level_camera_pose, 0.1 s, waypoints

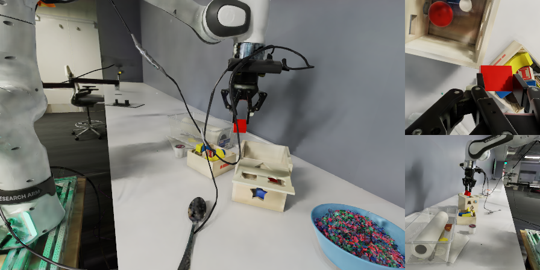R 127 148 613, 0 100 2, -100 0 8, 39. Camera 360, 2 32 95, 100 -5 0
R532537403500600502400500508039

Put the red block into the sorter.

R540537396500599510401501488000
